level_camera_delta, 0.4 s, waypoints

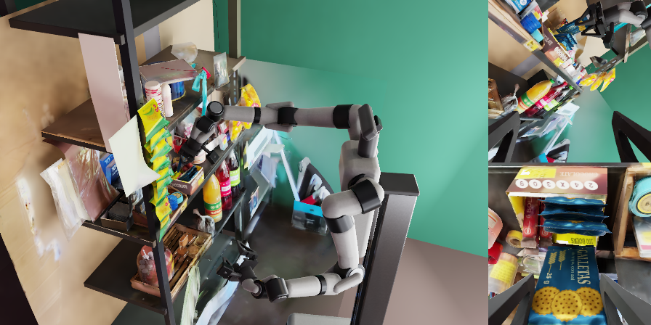R -226 1035 1546, -36 88 29, -43 12 -90, 57. L -41 1160 1151, -44 -16 89, 57 -81 13, 81. Base. Camera 1197, 0 56 83, 100 0 0

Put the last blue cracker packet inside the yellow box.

R494519503500500500499 L500500500500500500499 B500500500
